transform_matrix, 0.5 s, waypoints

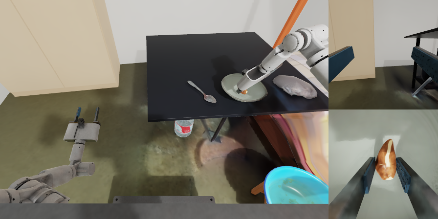R 651 -387 770, 39 1 -92, 48 -86 19, 33. L 645 425 623, 97 0 23, 0 -100 0, 94. Base. Camera 62 -1 1282, 66 0 -75, 0 -100 0
right matrix: 0.788 0.480 0.386 0.651 0.517 -0.856 0.009 -0.387 0.335 0.192 -0.922 0.770; gripper: 0.033
left matrix: -0.234 0.000 0.972 0.645 -0.002 -1.000 -0.001 0.425 0.972 -0.002 0.234 0.623; gripper: 0.094
base: 0.000 0.000 0.000

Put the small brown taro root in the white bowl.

right matrix: 0.792 0.480 0.378 0.651 0.515 -0.857 0.009 -0.389 0.329 0.188 -0.926 0.767; gripper: 0.054
left matrix: -0.235 0.000 0.972 0.645 0.000 -1.000 0.000 0.425 0.972 0.000 0.235 0.623
